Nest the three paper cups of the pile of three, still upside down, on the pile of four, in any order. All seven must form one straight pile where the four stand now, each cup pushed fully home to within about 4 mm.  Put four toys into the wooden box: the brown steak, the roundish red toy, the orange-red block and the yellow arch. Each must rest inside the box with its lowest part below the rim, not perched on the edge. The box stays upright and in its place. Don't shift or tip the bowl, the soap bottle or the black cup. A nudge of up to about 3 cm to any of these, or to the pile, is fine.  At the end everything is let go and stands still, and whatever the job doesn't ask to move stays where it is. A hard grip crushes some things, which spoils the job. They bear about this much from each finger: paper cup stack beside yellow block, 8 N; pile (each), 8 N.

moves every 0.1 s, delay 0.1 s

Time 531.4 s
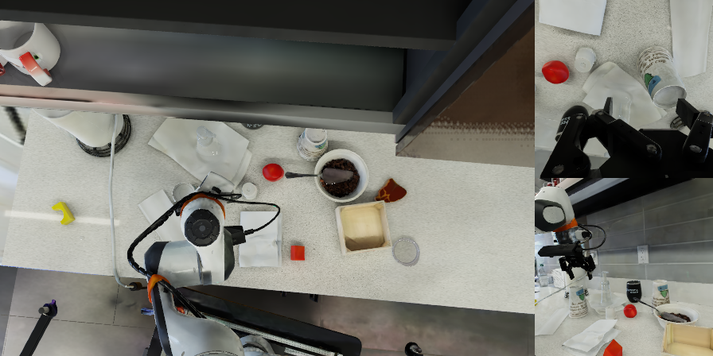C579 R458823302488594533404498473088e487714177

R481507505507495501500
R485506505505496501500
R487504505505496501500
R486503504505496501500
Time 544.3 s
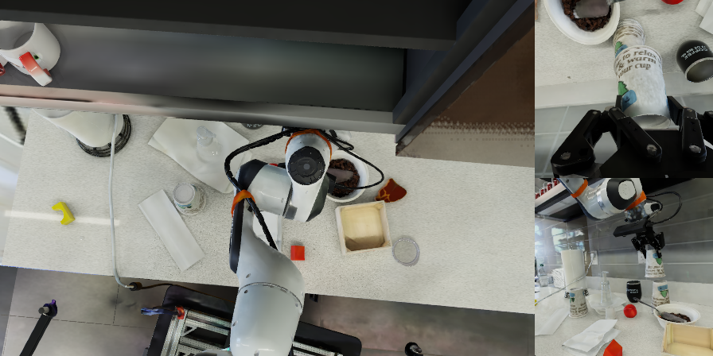C579 R530803343512588547403500525064e492713204

R514508513499502500500
R511508513
R508510511
R505512510
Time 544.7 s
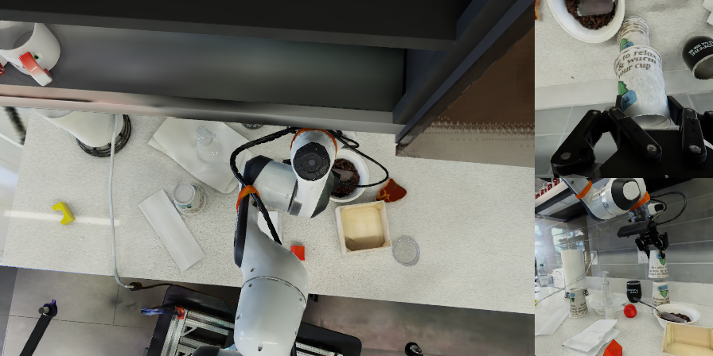C579 R533804344512588546404500527064e493714206

R504514509
R504512508
R504509509
R504507509
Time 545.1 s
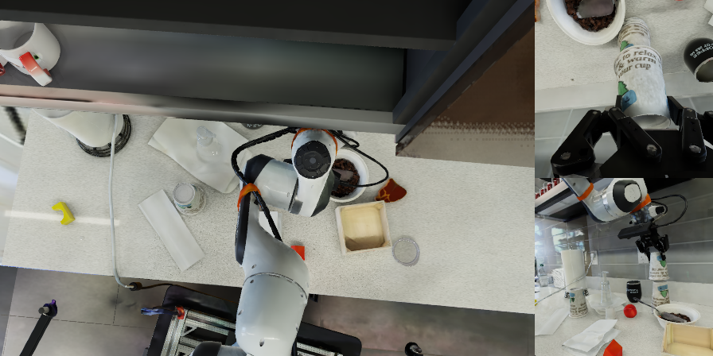C579 R533806344512589545404500527064e493714208

R504505509
R504505509
R504505509
R503505509
R501504507
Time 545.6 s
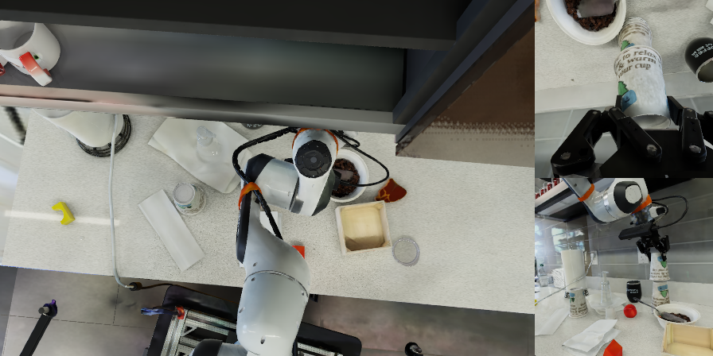C579 R533807345512588545404500527064e494714209

R500502505
R498500502
R498498500
R498498499
